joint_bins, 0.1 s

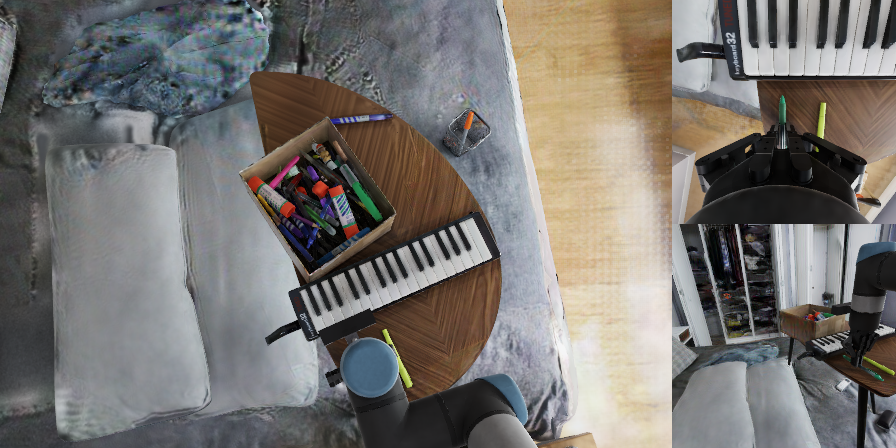R joints -178 -88 140 -142 -90 -6, 354 148 36, 1 0 -100, 15 -99 0, 8. Camera 362 194 1106, 23 -7 -97, -26 -97 0

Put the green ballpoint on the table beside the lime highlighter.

128 128 128 128 128 128 68
